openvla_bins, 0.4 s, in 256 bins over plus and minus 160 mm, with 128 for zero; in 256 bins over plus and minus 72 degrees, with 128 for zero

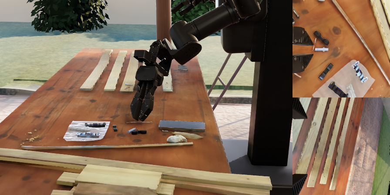R 161 -481 2537, -78 63 -6, -30 -29 91, 108. L -24 63 1458, -25 93 -26, -82 -6 57, 18. Camera 516, 1 -96 -29

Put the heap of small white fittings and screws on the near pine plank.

128 128 128 128 128 128 255 113 140 107 128 128 128 43
